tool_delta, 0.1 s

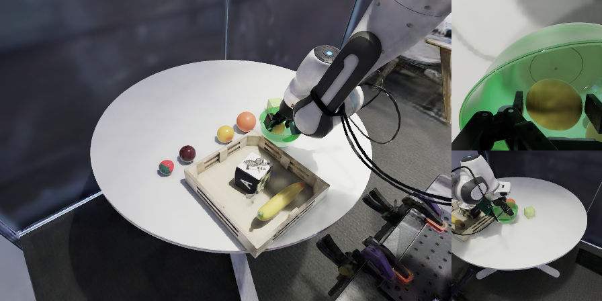R 191 576 680, -14 93 33, -93 -1 -37, 68. Camera 612, 1 71 70, 100 -1 0

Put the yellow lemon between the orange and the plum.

R501500506500500500459
